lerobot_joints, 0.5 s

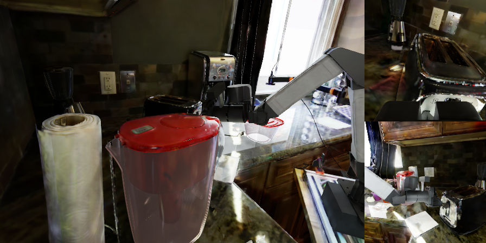R joints -5 108 59 37 9 -11, 529 -79 118, 95 -24 -20, -19 -96 21, 0. Camera 343 607 401, 31 -88 -37, -93 -35 4
{"j1.pos": -4.9, "j2.pos": 108.2, "j3.pos": 58.9, "j4.pos": 37.3, "j5.pos": 8.8, "j6.pos": -10.6, "grip.pos": 0}

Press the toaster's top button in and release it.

{"j1.pos": -4.6, "j2.pos": 108.1, "j3.pos": 58.8, "j4.pos": 37.2, "j5.pos": 7.5, "j6.pos": -10.3, "grip.pos": 0}
